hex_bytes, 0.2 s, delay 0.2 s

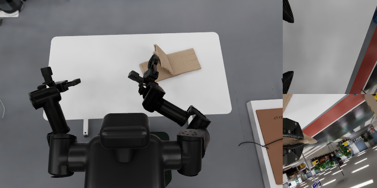R 89 1104 603, 17 13 98, 49 -87 3, 9. L -391 1188 483, 37 70 61, 90 -43 -5, 94. Camera 1281, 1 95 31, 100 -1 0

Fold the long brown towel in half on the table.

8157437F381A8017C5FFF800800800800800800000
